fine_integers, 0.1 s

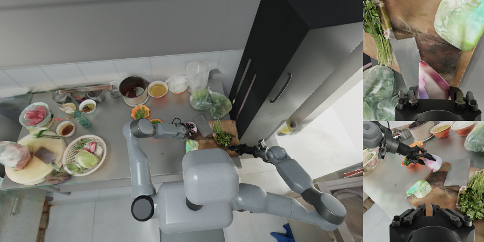R 350 -292 210, 42 71 -57, 62 -68 -39, 14. L 580 -56 102, 46 -38 -80, -12 87 -48, 63. Camera -88 39 1430, 48 -2 -87, -9 -100 -2
34970,-29161,20973,-22393,-6248,-8782,1376,57983,-5610,10184,-3130,26164,-6335,6265

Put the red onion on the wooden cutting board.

34969,-29134,20986,-22397,-6238,-8794,1424,58297,-6083,9507,-2999,26065,-6328,5266
